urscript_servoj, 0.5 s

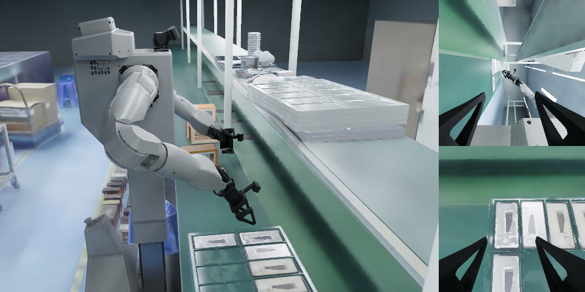R joints 46 -82 -4 124 -89 -13 -34, 401 -408 117, 60 -1 -80, -2 -100 0, 90. L joints 14 69 -52 -105 126 34 34, 439 172 203, 27 -96 0, 0 0 100, 89. Camera 89 -1682 882, 14 93 -34, 99 -15 0
servoj([0.8111, -1.4334, -0.0698, 2.1574, -1.5586, -0.2211, -0.5951]) # right
rq_move(1) # right
servoj([0.2443, 1.2053, -0.9133, -1.8314, 2.2015, 0.5894, 0.5901]) # left
rq_move(3) # left

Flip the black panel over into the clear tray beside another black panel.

servoj([0.8495, -1.3606, -0.1236, 2.1699, -1.5099, -0.2899, -0.5962]) # right
rq_move(0) # right
rq_move(0) # left
